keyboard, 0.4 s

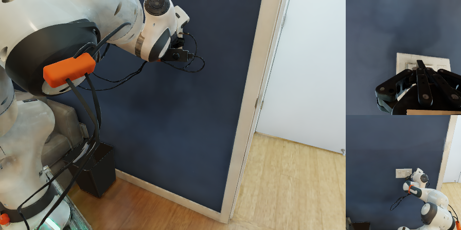R -13 261 908, 9 57 82, -99 0 11, 0. Camera 636, -1 55 83, 100 1 0

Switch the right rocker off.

> d2 f2 w5
